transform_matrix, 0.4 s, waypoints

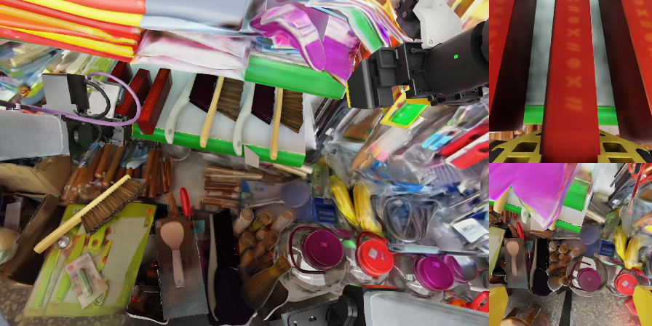R 270 -275 311, 48 1 -88, -2 -100 -3, 93. L 513 160 29, 69 -26 -68, -35 -94 0, 23. Camera 49 16 537, 51 -23 -83, -22 -97 13
right matrix: 0.877 -0.019 0.480 0.270 -0.029 -0.999 0.013 -0.275 0.479 -0.026 -0.877 0.311; gripper: 0.093
left matrix: 0.639 -0.346 0.687 0.513 -0.232 -0.938 -0.257 0.160 0.733 0.005 -0.680 0.029; gripper: 0.023

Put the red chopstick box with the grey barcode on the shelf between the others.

right matrix: 0.877 -0.019 0.480 0.270 -0.029 -0.999 0.014 -0.274 0.479 -0.026 -0.877 0.312
left matrix: 0.644 -0.336 0.687 0.515 -0.230 -0.942 -0.244 0.160 0.729 -0.001 -0.684 0.028; gripper: 0.000
